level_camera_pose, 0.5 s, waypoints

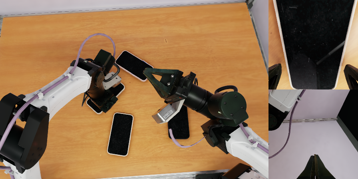R 33 476 218, -88 -28 39, 25 -96 -14, 0. L -135 794 259, 0 100 0, 75 0 -67, 92. Camera 816, -1 94 35, 100 1 0
R508619304412472539525404486000 L466698315500600500575500433092

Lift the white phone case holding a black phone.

L467701315499600499575500433092
